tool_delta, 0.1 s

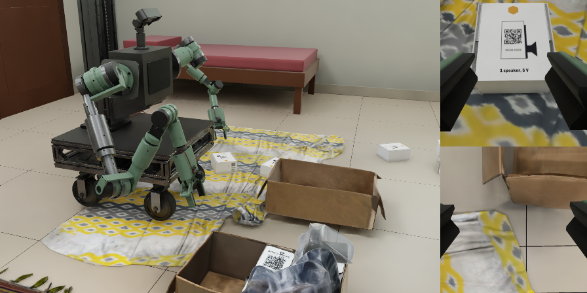R -77 692 1331, 27 96 -9, -33 0 -94, 75. L 2 823 2407, 16 69 -71, -97 0 -23, 51. Camera 987, 0 34 94, 100 0 0

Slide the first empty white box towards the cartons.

R499503499500500500500 L494500496501498500499
